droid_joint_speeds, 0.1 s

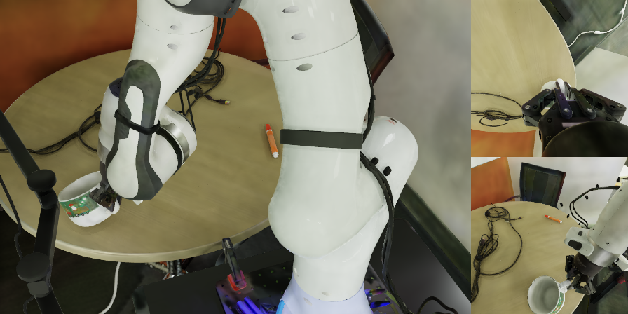R joints 28 25 3 -147 -10 187 2, 413 283 96, 20 17 -96, -61 79 1, 18. Camera -430 318 936, 70 -26 -66, -34 -94 1

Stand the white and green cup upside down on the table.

[-0.47, -0.27, 0.43, 0.49, 0.18, -1.52, -0.40, 1.00]
